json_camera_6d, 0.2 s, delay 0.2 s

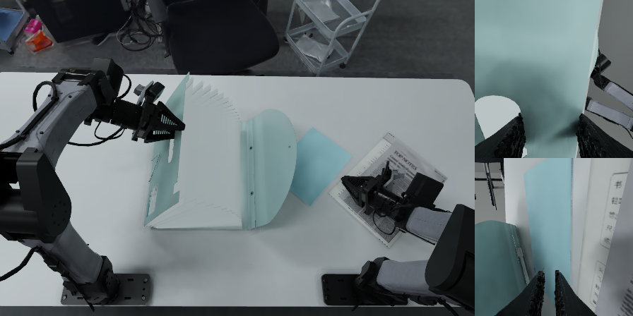R 300 63 832, -59 -41 70, 28 70 65, 12. L -142 -65 709, 87 25 43, 50 -38 -78, 42. Camera 809, 2 -44 -90
{"right": {"position": [0.300, 0.063, 0.832], "rotation": [0.759, -0.580, 0.296, 0.284, 0.705, 0.650], "gripper": 0.012}, "left": {"position": [-0.142, -0.065, 0.709], "rotation": [0.028, -0.889, 0.457, 0.499, -0.384, -0.777], "gripper": 0.042}}

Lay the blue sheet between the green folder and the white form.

{"right": {"position": [0.297, 0.065, 0.826], "rotation": [0.736, -0.598, 0.319, 0.289, 0.703, 0.650], "gripper": 0.012}, "left": {"position": [-0.142, -0.065, 0.710], "rotation": [0.029, -0.889, 0.457, 0.499, -0.384, -0.777], "gripper": 0.000}}
